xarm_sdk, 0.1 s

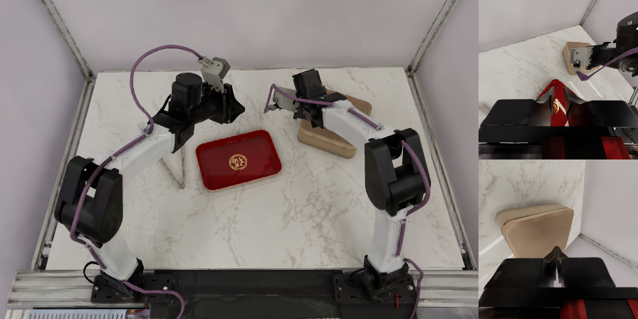R 490 -214 120, 67 -15 -73, 70 -20 68, 0. L 431 36 202, 66 -66 -35, -59 -75 30, 22. Camera -169 7 955, 50 3 -86, 0 -100 -3
right.set_servo_cartesian([489.6, -214.3, 119.7, 136.8, -1.9, 75.8])
right.set_gripper_position(0)
left.set_servo_cartesian([430.9, 35.6, 202.4, 139.7, -62.3, -1.0])
left.set_gripper_position(211)

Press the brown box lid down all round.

right.set_servo_cartesian([510.7, -203.7, 99.8, 139.3, -0.3, 76.7])
left.set_servo_cartesian([430.8, 35.6, 202.2, 139.7, -62.3, -1.0])
left.set_gripper_position(217)
